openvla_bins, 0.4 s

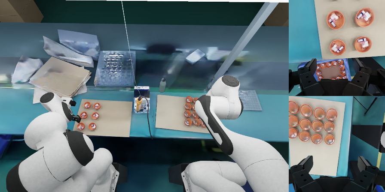R 346 99 895, -1 49 87, -1 87 -49, 85. L -486 169 1025, -2 49 87, 99 12 -5, 72. Camera 1141, 0 -47 -88

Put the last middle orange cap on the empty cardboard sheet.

128 128 128 128 128 128 255 128 127 127 128 127 128 216
